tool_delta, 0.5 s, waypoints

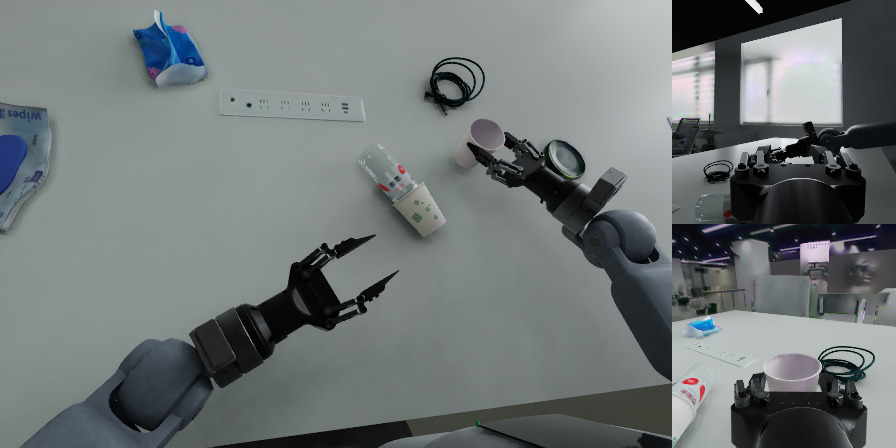R 425 607 474, -62 25 75, 78 3 63, 67. L 170 495 176, 84 -12 53, 53 0 -85, 54. Camera 696, 20 90 39, 98 -22 0

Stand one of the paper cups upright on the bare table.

R495505503497500501497 L500500500500500500499
